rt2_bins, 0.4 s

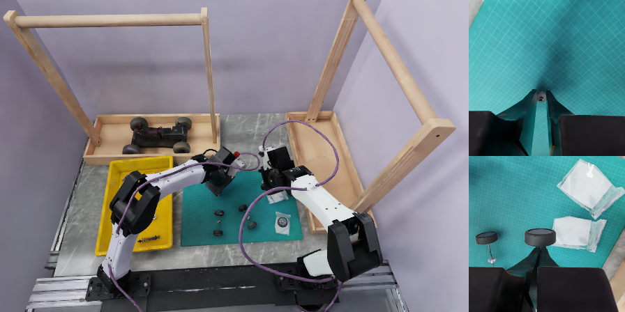R 294 -201 96, 47 21 -85, 31 -95 -7, 1. L 328 -18 28, 26 -24 -94, -74 -67 -4, 12. Camera -156 -49 972, 57 -3 -82, -5 -100 1

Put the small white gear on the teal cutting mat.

0 126 131 127 136 94 173 255 128 128 128 127 128 128 255
